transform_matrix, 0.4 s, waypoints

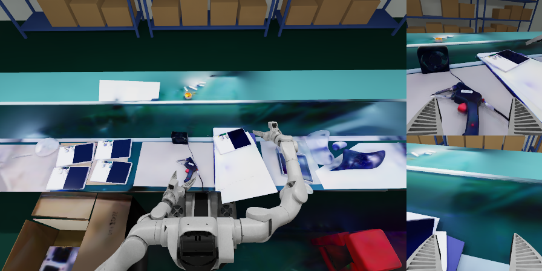R 744 -453 97, 75 15 -65, 20 -98 1, 119. L 392 89 121, 84 -35 -42, -36 -93 5, 119. Camera -165 -20 1360, 57 0 -82, -2 -100 -1
right matrix: 0.634 0.198 0.748 0.744 0.132 -0.980 0.147 -0.453 0.762 0.005 -0.648 0.097; gripper: 0.119
left matrix: 0.412 -0.358 0.838 0.392 -0.109 -0.932 -0.345 0.089 0.905 0.051 -0.423 0.121; gripper: 0.119

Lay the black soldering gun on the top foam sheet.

right matrix: 0.635 0.197 0.747 0.744 0.131 -0.980 0.147 -0.453 0.762 0.004 -0.648 0.097; gripper: 0.120
left matrix: 0.488 -0.387 0.782 0.378 -0.205 -0.922 -0.329 0.094 0.849 0.000 -0.529 0.078
